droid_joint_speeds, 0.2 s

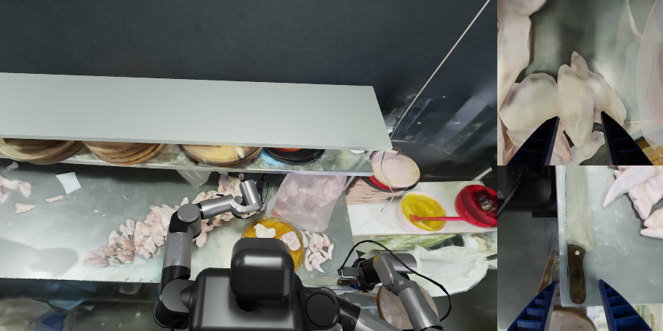R joints 69 -77 -55 -126 81 -71 1, 137 -438 76, 1 18 -98, 100 1 1, 45. L joints -85 25 -73 -73 -114 -73 -141, 477 -30 32, 30 -10 -95, -30 -95 0, 45. Camera -97 18 1280, 55 -1 -84, 2 -100 2

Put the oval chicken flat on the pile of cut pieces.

[0.00, 0.00, 0.00, 0.00, 0.00, 0.00, 0.00, 0.55, 0.01, 0.01, -0.01, -0.01, 0.00, 0.01, 0.00, 1.00]
